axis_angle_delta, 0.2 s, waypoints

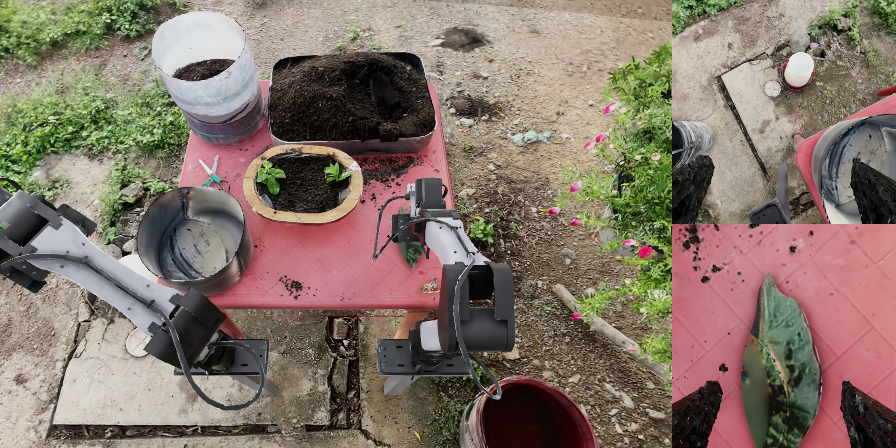R 305 -226 55, 42 1 -91, 3 -100 0, 81. L 127 466 312, 24 44 -87, 88 -48 0, 94. Camera -164 -36 962, 47 1 -88, 0 -100 -1

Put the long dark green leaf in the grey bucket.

right position: 0.0 0.0 -0.6; rotation: -0.22 0.97 0.00 1.5; gripper: 8.2
left position: 0.0 0.0 0.0; rotation: -0.79 0.41 -0.45 0.2
